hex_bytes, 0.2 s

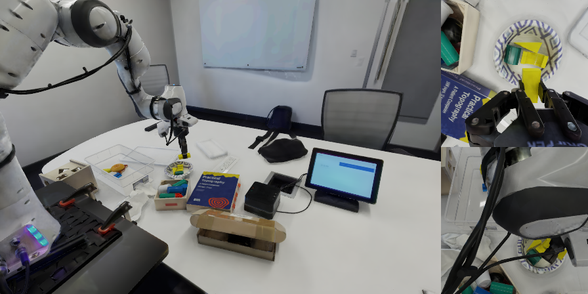R -198 526 936, 2 100 -1, -30 1 96, 28. Camera 639, -1 46 89, 100 3 0

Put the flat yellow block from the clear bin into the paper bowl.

7F07FC831806807806FFF
